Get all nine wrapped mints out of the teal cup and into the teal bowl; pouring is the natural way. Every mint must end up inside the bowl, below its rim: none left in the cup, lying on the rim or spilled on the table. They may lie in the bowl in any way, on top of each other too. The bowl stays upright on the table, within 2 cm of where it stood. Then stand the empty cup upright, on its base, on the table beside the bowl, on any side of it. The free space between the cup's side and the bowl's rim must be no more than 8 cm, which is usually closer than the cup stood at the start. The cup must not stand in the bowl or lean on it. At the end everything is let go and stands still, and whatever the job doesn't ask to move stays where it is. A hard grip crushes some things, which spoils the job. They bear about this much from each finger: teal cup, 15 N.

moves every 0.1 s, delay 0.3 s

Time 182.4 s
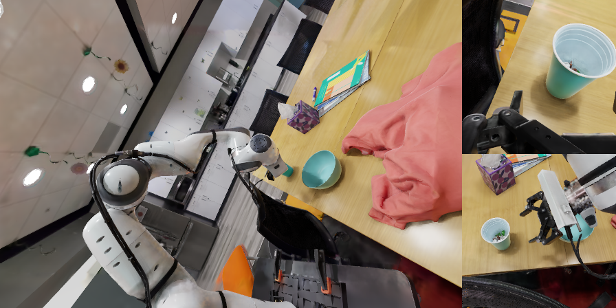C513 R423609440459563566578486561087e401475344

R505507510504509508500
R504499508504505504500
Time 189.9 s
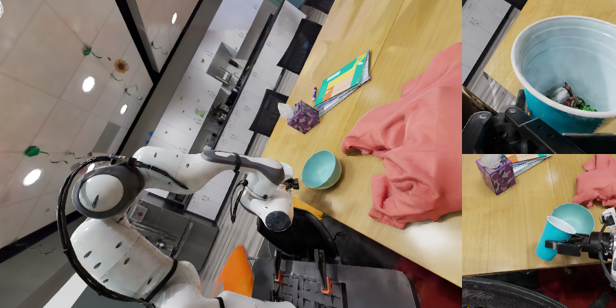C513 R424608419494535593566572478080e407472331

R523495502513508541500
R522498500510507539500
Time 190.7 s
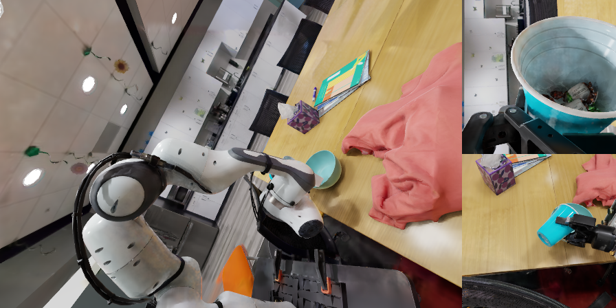C513 R433603418494509599496600491080e422481327

R513498501499501517500
R512499501499501515500
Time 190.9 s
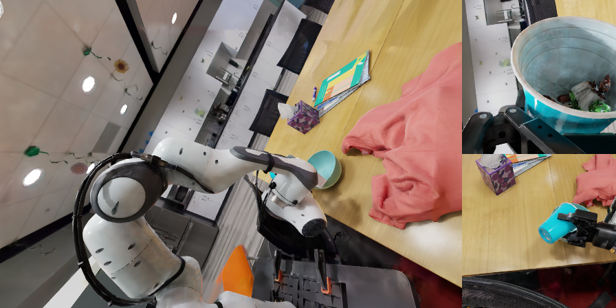C513 R435603418494508599483598491080e422482326

R510500501499501512500
R508501501499501509500
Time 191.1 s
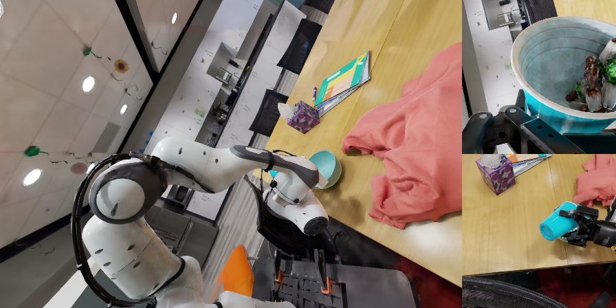C513 R437602418493507600473596491080e423482326

R505502501499500505500
R504503502
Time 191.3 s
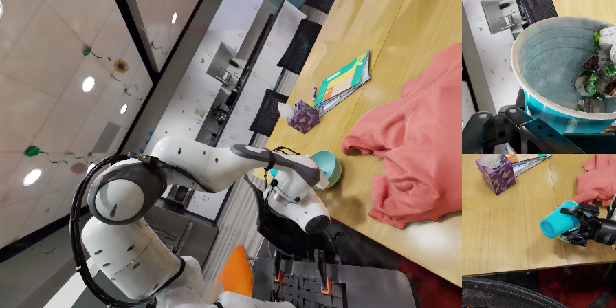C513 R438602418493507600465593491080e423482325

R503503502
R503503502
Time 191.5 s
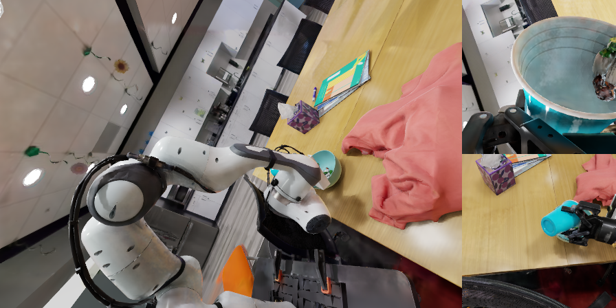C513 R439601418494507600461592491080e423482325

R503503502
R502503502
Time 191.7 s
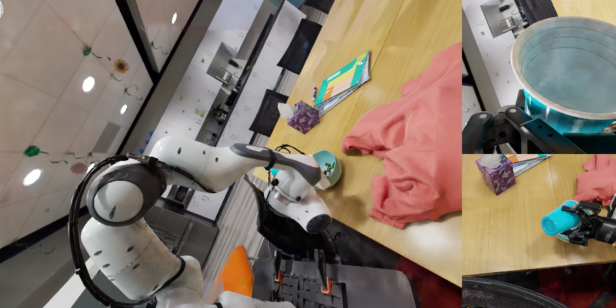C513 R439601418493507600460591491080e423482325

R502503501
R501503500
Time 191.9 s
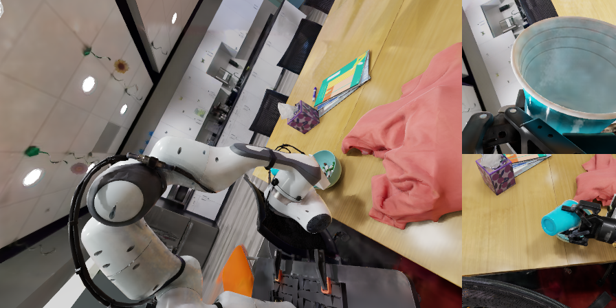C513 R439601418493507600459591491080e423482325

R500503500
hold
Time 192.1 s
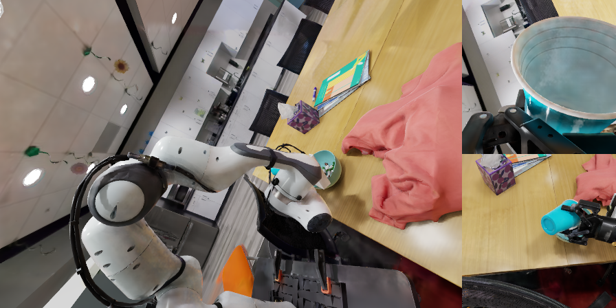C513 R440601418493507600459591491080e423482325

hold
hold
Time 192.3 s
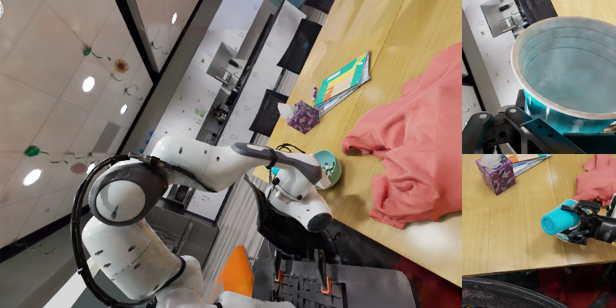C513 R440602418493507600460591491080e424482325

hold
hold
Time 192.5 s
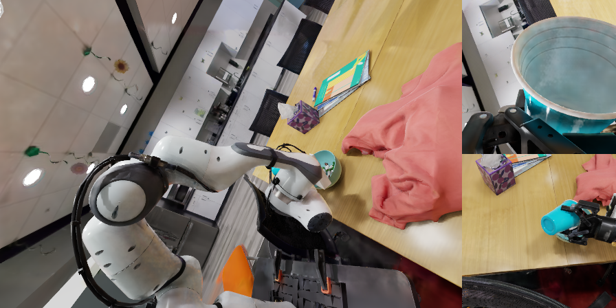C513 R440602418493508599460591490080e424482325

R500496501500499496500
R499494503500498492500
R496492510499495482500
R493490516498493474500
R489491523497490464500
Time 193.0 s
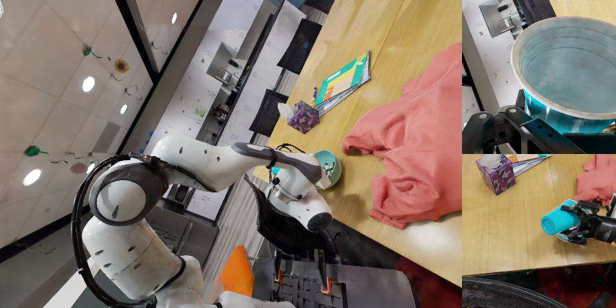C513 R440602418493508599460591490080e424482325

R486492528496487456500
R484496532495485449500
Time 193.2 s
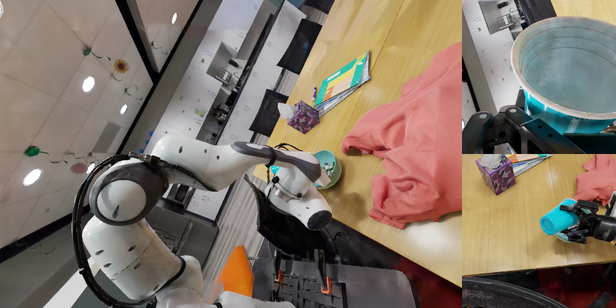C513 R440602419492508599468594490080e423482325

R484499533495484444500
R484504535495483440500
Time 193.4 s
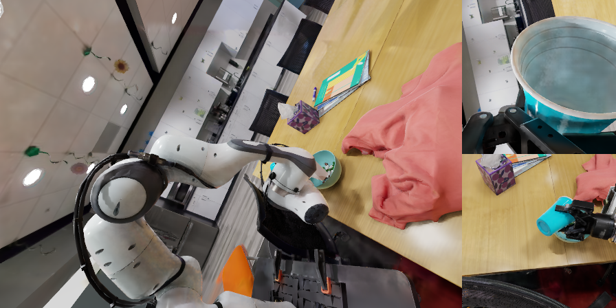C513 R439602423489511599485598487080e422481327

R486508536496483438500
R487515535496483438500
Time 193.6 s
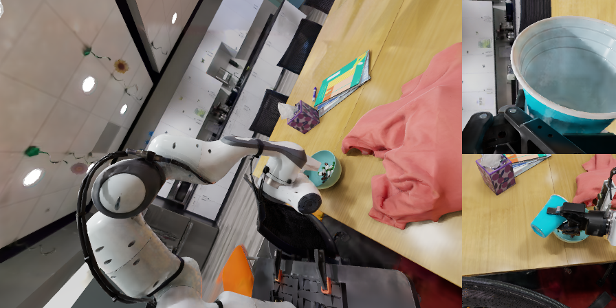C513 R437602427484517597511598485080e419480329

R488521533496484439500
R490528527497485442500
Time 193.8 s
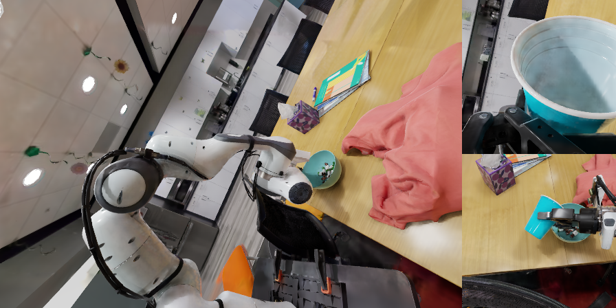C513 R434604432481525595541590485080e416479333

R493534522497485445500
R497538515497487452500
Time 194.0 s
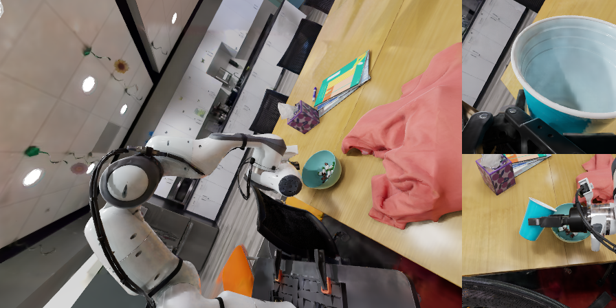C513 R432606438482533593568572488080e413478337

R501540510497488457500
R503539506498491467500
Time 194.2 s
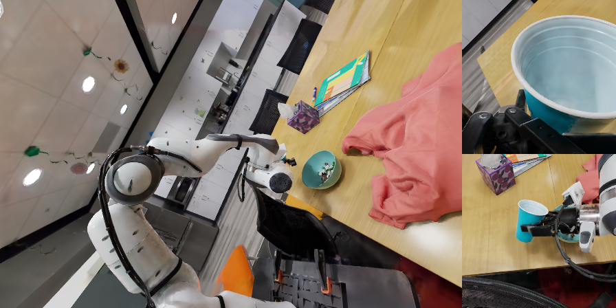C513 R431609441484538591584554492080e410478340

R504537504498494474500
R504532503499497483500
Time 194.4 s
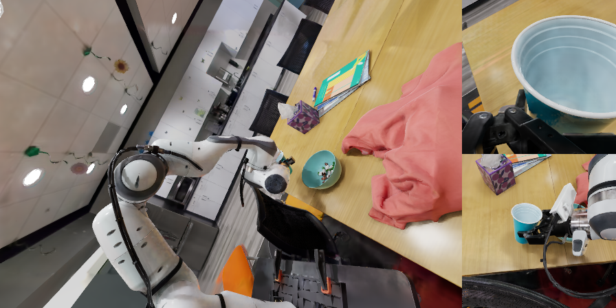C513 R429614444488544589597526500080e409480345

R504528503499499490500
R504522503500500495500
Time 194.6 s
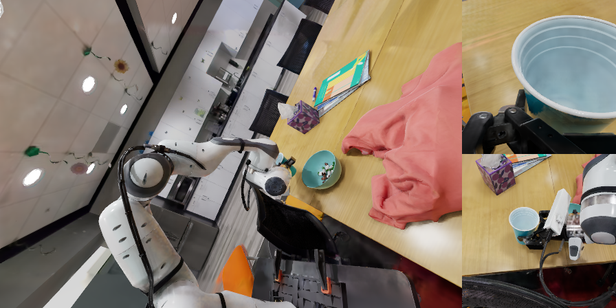C513 R429619445491547588599510505080e409483348

R504517503500501497500
R503512503
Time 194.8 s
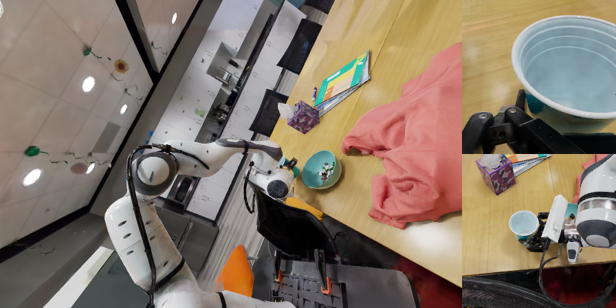C513 R429624445493548587600502507080e409485350

R502509503
R501506502
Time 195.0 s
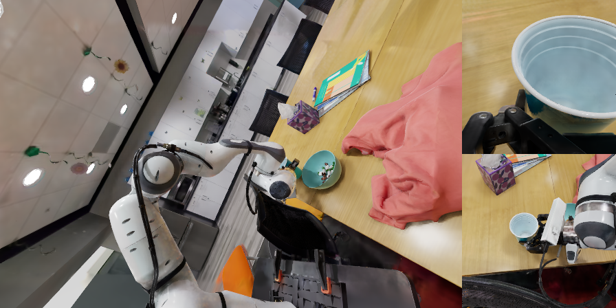C513 R429626445493549587600500508080e410487351

R501504502
R501502502
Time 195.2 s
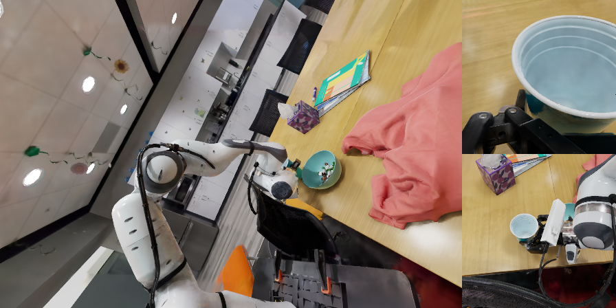C513 R430629445493549587600500508080e411489352

R501502502
R501502501501502498507
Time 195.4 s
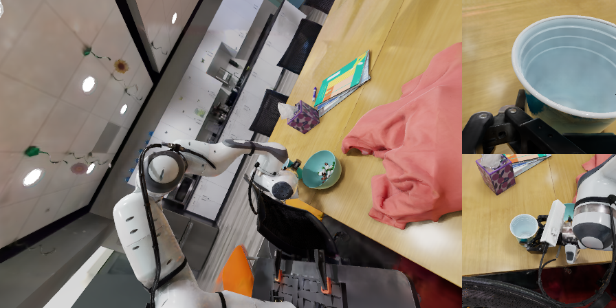C513 R430629445493549587600500508080e411489352

R501503501501502498507
R500502501501501499505
hold
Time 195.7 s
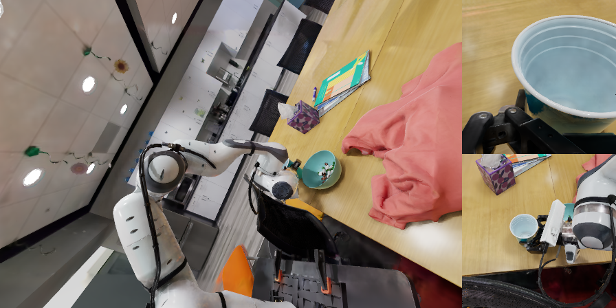C513 R430629445493549587600500508080e411489353

R499498498
R499496495
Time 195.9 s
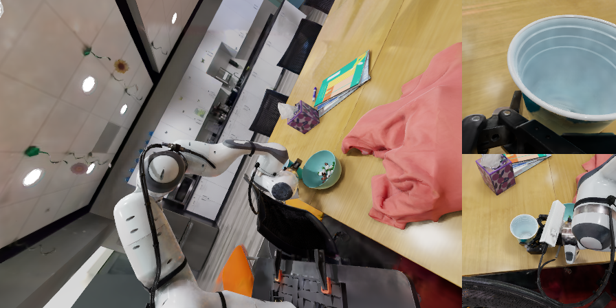C513 R430630445495549587600499507088e411490353

R499492488
R498488482
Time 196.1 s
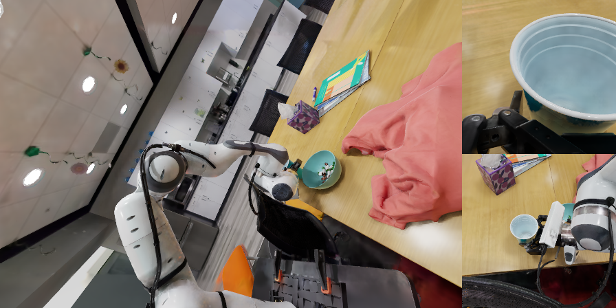C513 R430630446495549587600498507088e410490354

R498480471
R498470462
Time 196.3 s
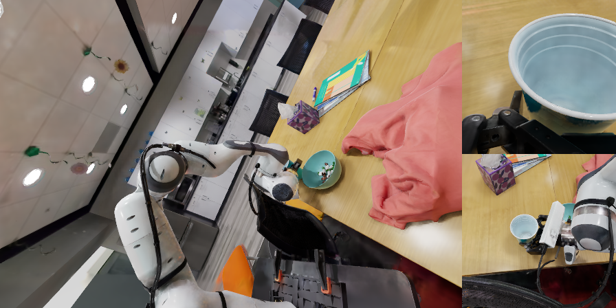C513 R430630445495549587600498507088e410490354

R501456452492499500500
R502445445484499499500
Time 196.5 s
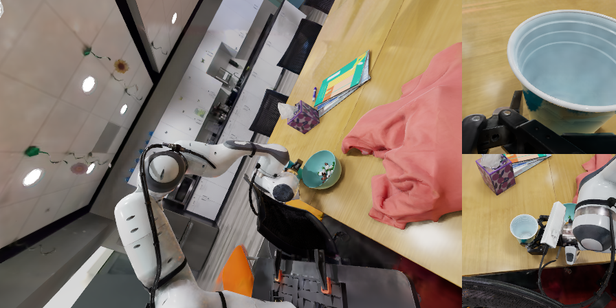C513 R430630444495549587600498506088e410489353

R505434443470499499500
R502433449465499500500
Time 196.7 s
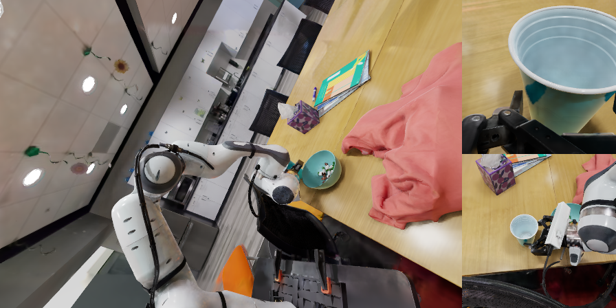C513 R431629440496549587600498506088e410487351

R503437461468500498500
R501447469473501498500
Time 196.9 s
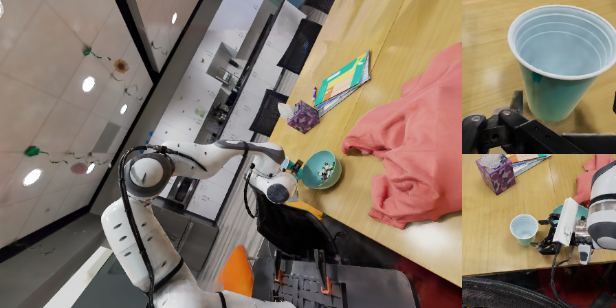C513 R433625433496557582600498507088e406481347

R502460473477502498500
R502473477482502498500
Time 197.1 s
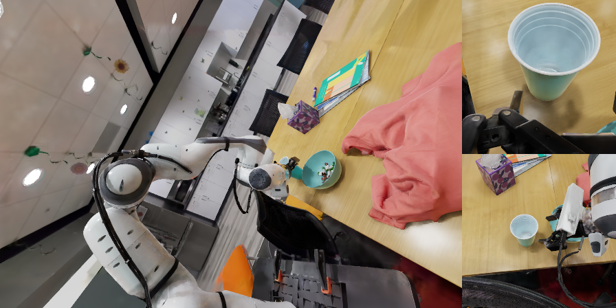C513 R434619428494567574600500508088e402475343

R504476480484502499500
R504475481484502498500
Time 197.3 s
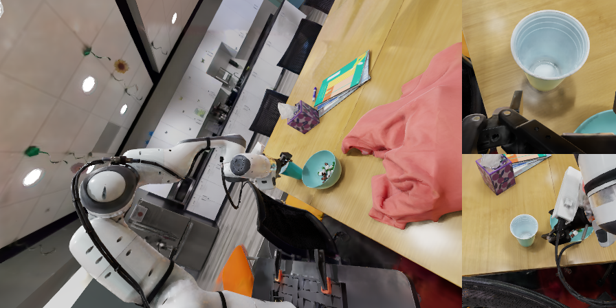C513 R435609425495579561600500509088e393468338

R505475481485503498500
R505467482485503497500
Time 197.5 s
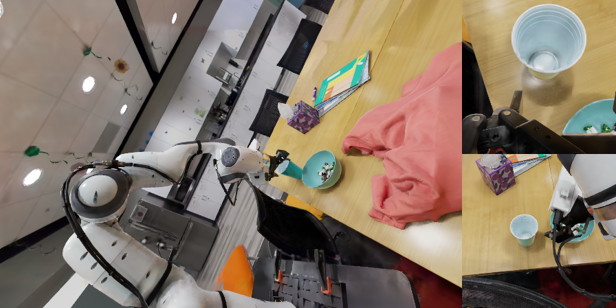C513 R435605423495585553600501509088e390466335

R502470484489503498500
R504463483487502498500
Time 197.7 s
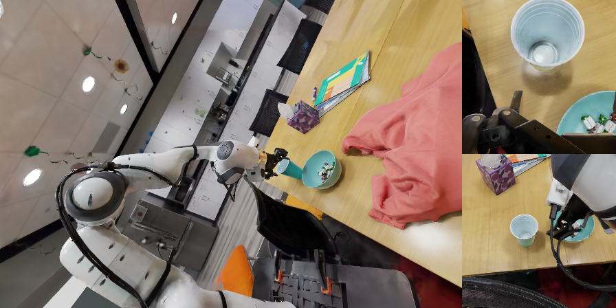C513 R436604421495589546600501509088e389465334

R504464484489502499500
R505466485491502499500
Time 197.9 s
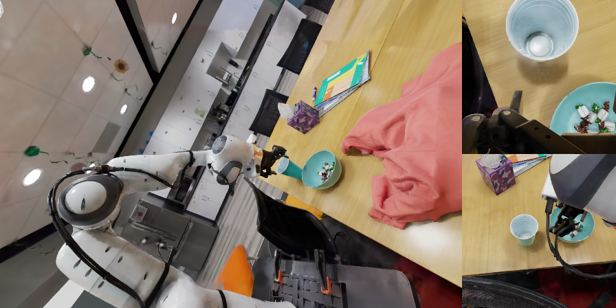C513 R438601420496592539600500509088e387463332

R503473490496502499500
R502481494
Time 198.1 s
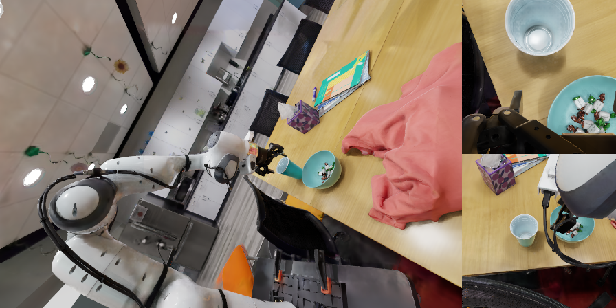C513 R438597418497594533600501508088e385462330

R501487497
R500491497
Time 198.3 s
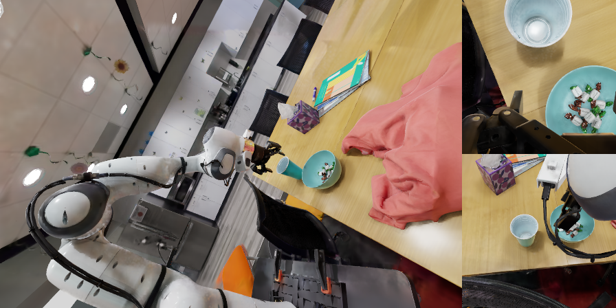C513 R439595417497596529600501508088e384461327

R500491497
R500491497
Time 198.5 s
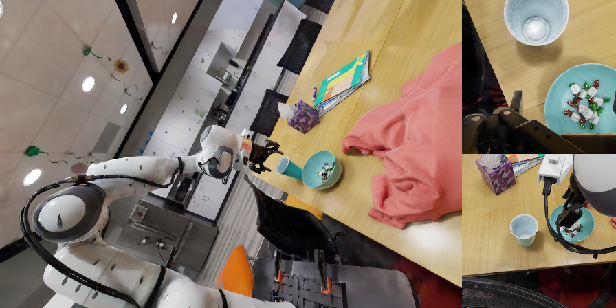C513 R439592416497596528600501507088e383460325

R500491498
R500493498
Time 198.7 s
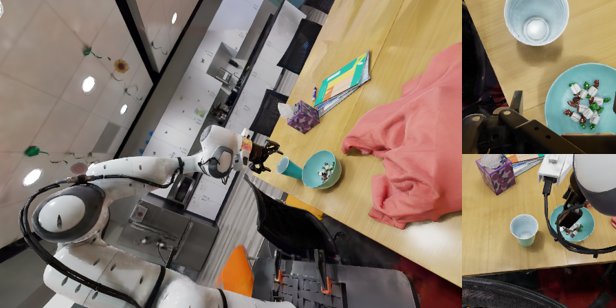C513 R439592416497596528600501507088e383460325

R499495497
R499499497
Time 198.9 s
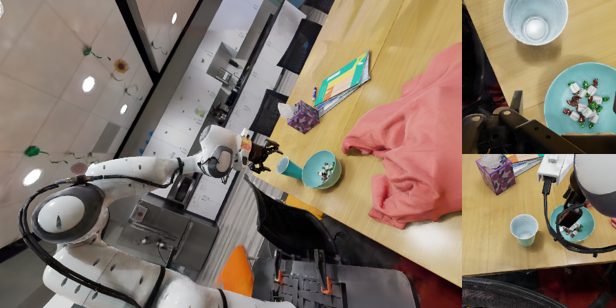C513 R439591416498596528600500507088e383460325

R499501497
R500502498
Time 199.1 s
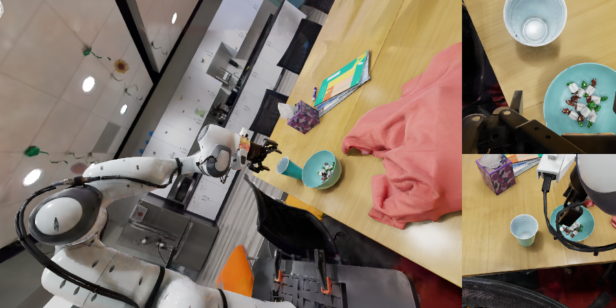C513 R440590416498596528600500507088e382460324

hold
hold
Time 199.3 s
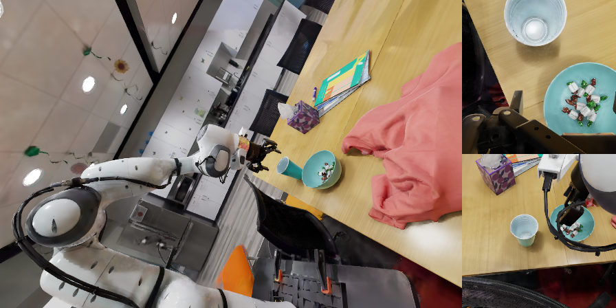C513 R439589416498596528600500507088e382459324

hold
hold
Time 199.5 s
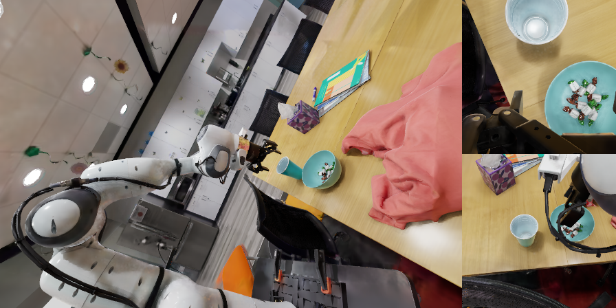C513 R439590415498596528600500507088e382459323

hold
hold
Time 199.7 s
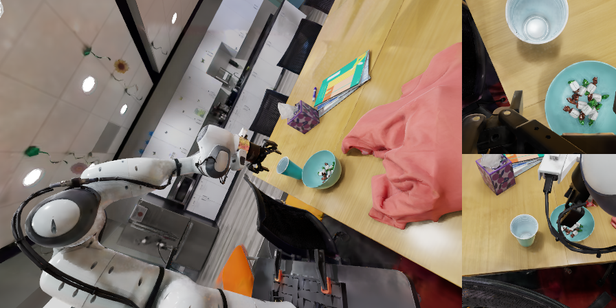C513 R439590415498596528600500507088e382459323

hold
hold
